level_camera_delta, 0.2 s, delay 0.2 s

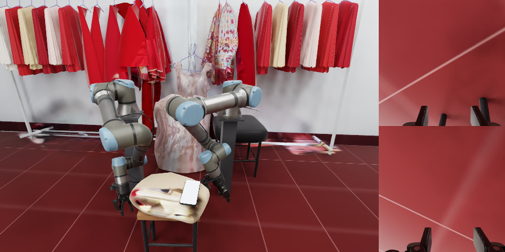R 226 866 938, 42 90 -15, -25 27 93, 53. L -365 908 871, 17 90 -40, 68 18 71, 53. Camera 1074, 0 38 92, 100 0 0

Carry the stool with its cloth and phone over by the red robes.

R580488503523478517501 L589496541498490533500
